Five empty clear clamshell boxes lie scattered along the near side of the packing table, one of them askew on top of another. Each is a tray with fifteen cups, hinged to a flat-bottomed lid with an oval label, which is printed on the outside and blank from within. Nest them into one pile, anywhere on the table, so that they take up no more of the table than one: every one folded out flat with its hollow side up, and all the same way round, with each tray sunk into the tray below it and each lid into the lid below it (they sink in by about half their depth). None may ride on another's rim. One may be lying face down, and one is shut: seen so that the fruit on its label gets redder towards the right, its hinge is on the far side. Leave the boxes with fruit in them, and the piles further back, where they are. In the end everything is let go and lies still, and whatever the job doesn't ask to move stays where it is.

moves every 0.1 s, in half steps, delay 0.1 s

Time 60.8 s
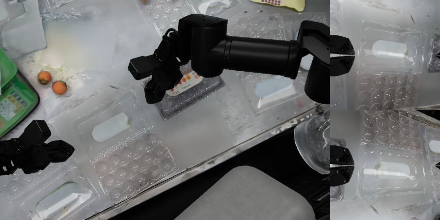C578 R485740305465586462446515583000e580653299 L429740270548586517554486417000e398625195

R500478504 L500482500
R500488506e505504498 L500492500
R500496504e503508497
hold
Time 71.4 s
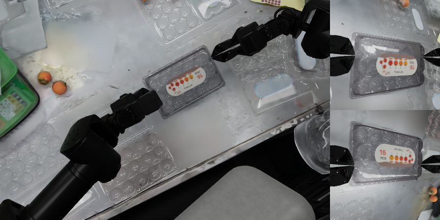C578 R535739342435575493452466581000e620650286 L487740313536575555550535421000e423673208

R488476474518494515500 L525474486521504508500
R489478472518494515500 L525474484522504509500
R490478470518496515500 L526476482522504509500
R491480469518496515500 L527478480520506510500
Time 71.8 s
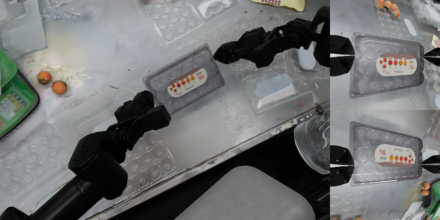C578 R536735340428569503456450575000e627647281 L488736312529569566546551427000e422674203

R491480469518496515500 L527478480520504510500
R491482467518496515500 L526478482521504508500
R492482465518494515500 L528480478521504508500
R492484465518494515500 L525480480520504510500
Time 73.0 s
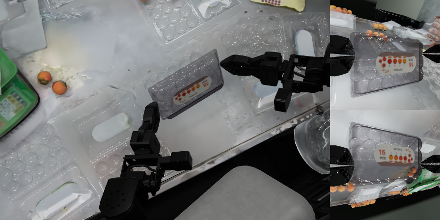C578 R540726332414543527472416546000e638640272 L491727303515543589527585454000e423677195

R492496471508496507500 L524492488510504502500
R491496473505496508500 L521492489510502502500
R491498473505496508500 L521492491509502504500
R491498473506496507500 L523494490507504503500
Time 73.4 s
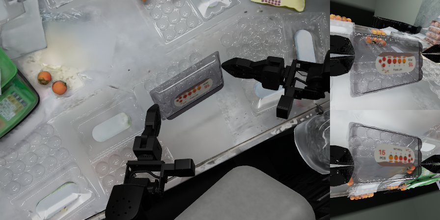C578 R540725330412537529476411539000e639640271 L492726301514537592524589460000e424678193

R491500473504496506500 L523492490508504501500
R490498475503496508500 L521492491510504502500
R490498475505496508500 L523494491510504502500
R492500476506496507500 L523494491508504501500
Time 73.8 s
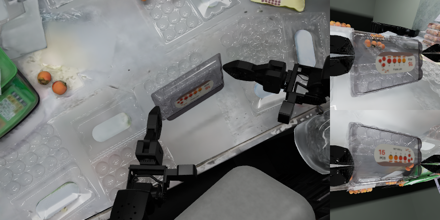C578 R541725328411532531479408534000e639640270 L493726300513532594520592466000e425679193

R493500474504496506500 L523492491508504501500
R491500473504496506500 L521492491509502504500
R491500473506496507500 L521494491509502504500
R490500475506498507500 L523494490508504501500
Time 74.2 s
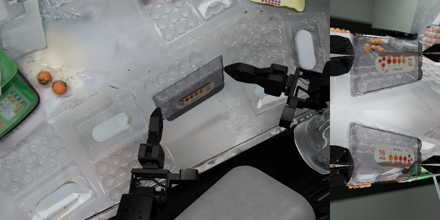C578 R542724327410527533482406528000e639640270 L494725298512527596517594471000e426680192

R490500477 L519496494504504500500
R486500480497496503500 L519496496
R486498482497496503500 L518494498
R485498484497496503500 L518494498
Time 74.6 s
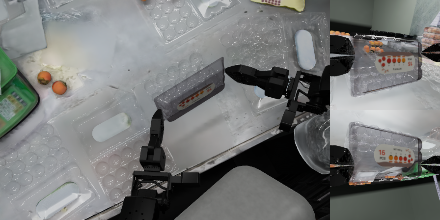C578 R543724326409525534483405525000e640640269 L495725297511525596515595473000e427681192

R487498484 L517494500
R487498484 L517494500
R487500484 L518494498
R487500484 L518494498
R487498484 L517494500
R487498484 L517492500
R487498484 L518494498
R487498484 L518494498
R487498484 L517494500
R495498490 L507494494
R504498495 L499494487
R512500502 L489496485
R518502513 L479500488499500497500
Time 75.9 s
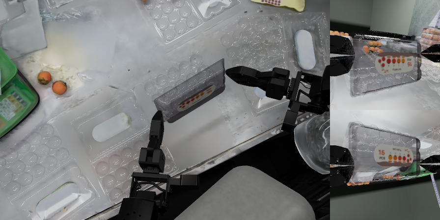C578 R543724325408524532484405527000e640640269 L495725296513525596516595473000e425680191

R520504520497500497500 L475512499486498491514
R516506521493500495500 L479516509476500484506
R508510524486502491500 L480510518474500484506
R501514524480502486500 L478506524476498484500
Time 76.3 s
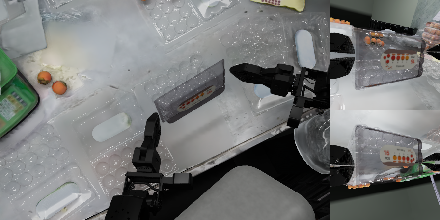C578 R546726327409528530481407531000e639640270 L492729295516536592523589461005e422677189

R495512524478500485500 L483508523476498484500
R493512525476500484500 L483510523476498484500
R490512526476500484500 L483510523477500483505
R490512526476500484500 L482510525476500484505
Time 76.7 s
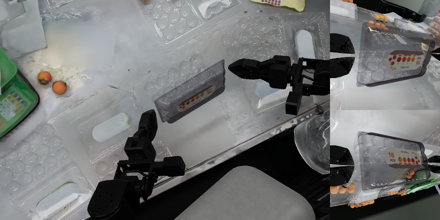C578 R546729330413544523471417548000e638641272 L490732298522551583533576445005e419674191

R490512526474502484500 L477514526475498486505
R491512524474502484500 L484512526476498484500
R491512524476500484500 L487514527477496487506
R490514526476500484500 L489514528478496491505
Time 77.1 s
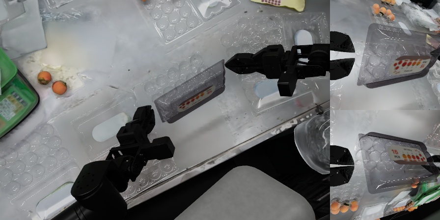C578 R544733333420558513461432563000e634643275 L487736301528564572541560431011e417672195

R490512526476502484500 L496514526478496491507
R490514526474502484500 L496514528477496493505
R491514524474500484500 L498516527479496494507
R489514524474500484500 L500514528479498494505
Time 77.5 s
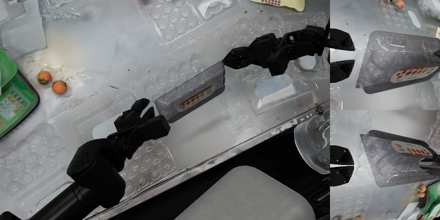C578 R543736337427569500454451574000e628646280 L487741305530574560546544423018e420672202

R488514519474502484500 L501516524479498494508
R485514516476502484500 L500514528479496494506
R482512508483500489500 L503516525479496494508
R480510503490500494500 L503516527479496494505
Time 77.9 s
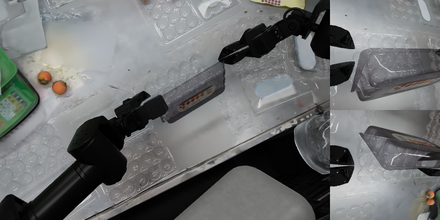C578 R540739339435575487450471581000e621650285 L488745309533581548548529417026e424672211

R482512495 L503518527479496494507
R480510490 L501518526478496496505
R479508488 L501518524476496495507
R477506483 L504518523477498493505
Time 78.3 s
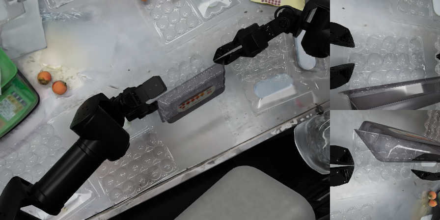C578 R536741339437576485450474582000e618651287 L489748313536587535551513415033e429671221

R479508481 L503520520481498495506
R479510481 L502522516486498497500
R495508479 L505524510492498499500
R508504473 L504526506
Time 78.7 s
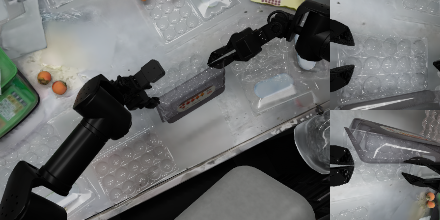C578 R532742336436576485450474582000e618651287 L490752317539589524552501415039e435669229

R517502472 L505526504
R517502472 L504526501
R515502472 L503518499
R517504472 L500512496
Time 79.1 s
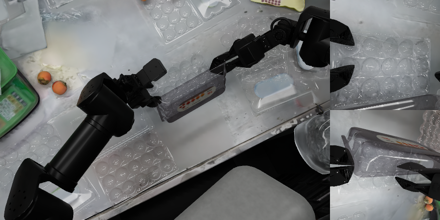C578 R534741331436576485450474582000e622649284 L491756318539589524552500415040e437670231

R517504472 L497512492
R515504472 L497512492
R515504472 L497512492
R515504472 L497512492
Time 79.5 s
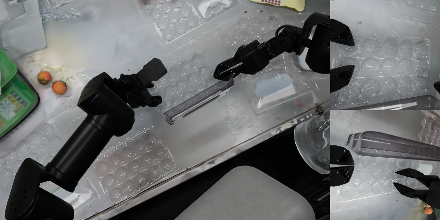C578 R537741326436576485449474582000e626647282 L491756319539589524552500415040e438670231

R516504474 L497512492
R516504474 L497512492
R517504472 L497512492
R517506472 L497512492
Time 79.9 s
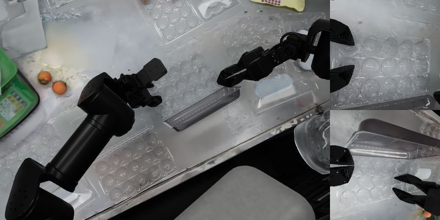C578 R540741321436576485449474582000e630645280 L491756319539589524552500415040e438670231

R517508472502500501500 L497512492
R516508474504500501500 L497512492
R518510470504500501500 L497512492
R515508472503500503500 L497512492
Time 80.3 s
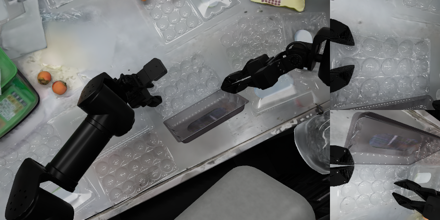C578 R543742316436575487450471582000e633643277 L491756319539589524552500415040e438670231

R518510470503500503500 L497512492
R517512472504500501500 L497512492
R517512472504500501500 L497502492
R514508473 L497494492
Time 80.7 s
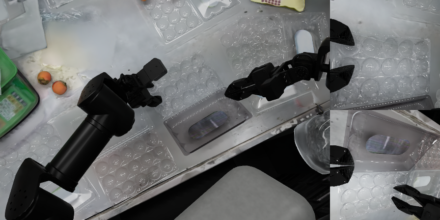C578 R546744312434574490451467581000e636641274 L491756319539589524552500415040e438670231

R512508481502500501500 L496492494
R503494493498500495514 L496484499
R498482499492502486511 L498476499
R493472508493502485519 L497472501
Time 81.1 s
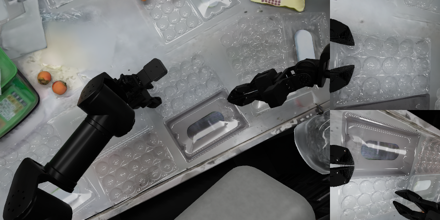C578 R548744308436576489450470581004e638639273 L491754317538589523552500415040e437669231

R490468509494502487513 L497472501
R492470510492502486519 L497472501
R492470510493502485514 L497470501
R489468511495502485520 L497470501
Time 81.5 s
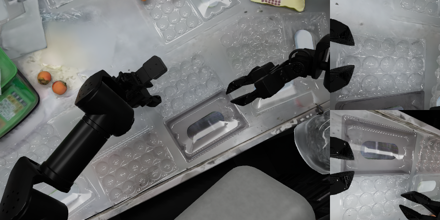C578 R548739309445582486449480584025e638637274 L491749317538589523552500415040e435668231

R489468506494500487514 L497472503
R492480505497500492509 L497482501
R494490504 L497492501e491490501
hold
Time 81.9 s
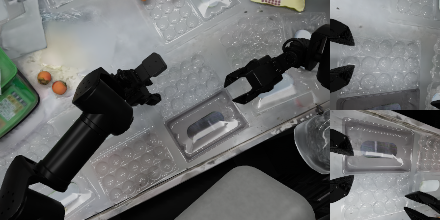C578 R546735311452586484448487585041e637636275 L491745317539589523552500415040e434666231

L495500502
L496500500
hold
hold
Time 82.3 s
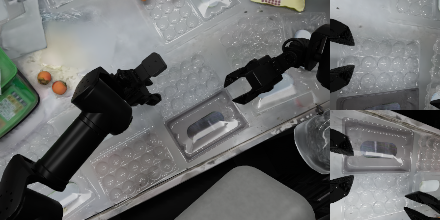C578 R546735311452586484448487585041e637636275 L491744317539589523552500415040e433665232

hold
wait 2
L492500499502502501500e493498497
L464502499502504505500e478488491
L423502494503504510500e459474484
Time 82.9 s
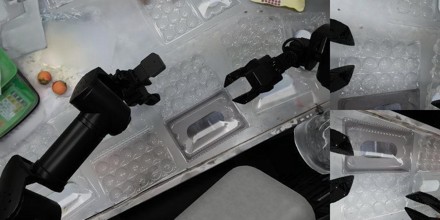C578 R546735311452586484448487585041e637636275 L489744317538589524552501414040e431664231

L383500487502506516500e437458474
L349498474504508519500e423444462
L325494459501508520500e415432448
L304490436497504520500e412424432
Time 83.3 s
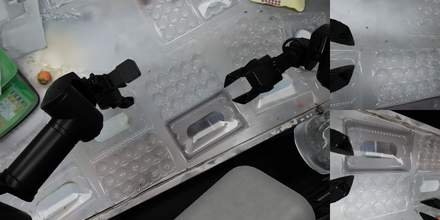C578 R546735311452586484448487585041e637636275 L465744314530592524547508412040e419656225

L298482417495502518500e417418415
L303476393495498513500e423416398
L317472372493494508500e437420384
L343470356491492501500e454430373
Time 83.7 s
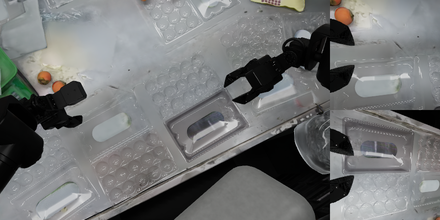C578 R546735311452586484448487585041e637636275 L427740296521595522545510411040e404640207

L375472352493490495500e469442368
L408476354495488490500e487454366
L444480361499488485500e500468371
L472482378503486482500e511480382
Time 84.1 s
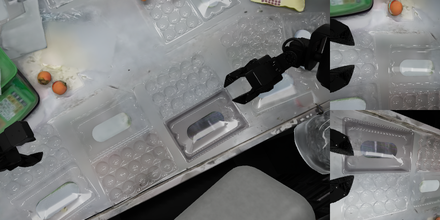C578 R546735311452586484448487585041e637636275 L404734268524595520551505414040e398629182

L496486398503488480500e518492398
L510490424505490482500e520498420
L513492449505494487500e518502443
L511496470504496491500e512504464
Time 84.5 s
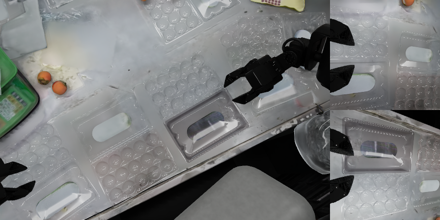C578 R546735311452586484448487585041e637636275 L403731250534590525558501419040e401627163

L507498488e506504485
L503498497
hold
hold
